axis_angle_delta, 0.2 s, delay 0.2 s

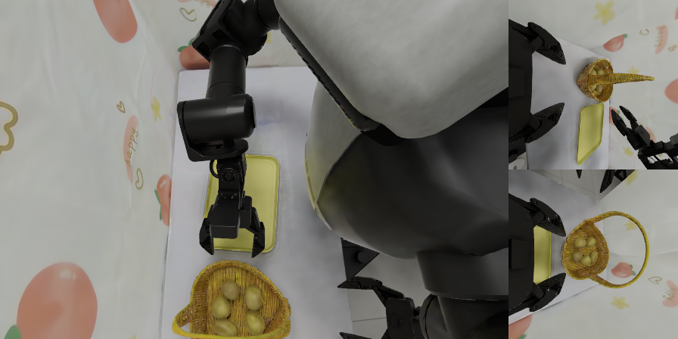R 258 122 146, 11 66 -74, 99 -17 0, 90. L 27 263 115, 80 -12 -58, -14 -99 1, 92. Camera 207 134 808, -3 -32 -95, -99 10 0

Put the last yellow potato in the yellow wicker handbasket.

done
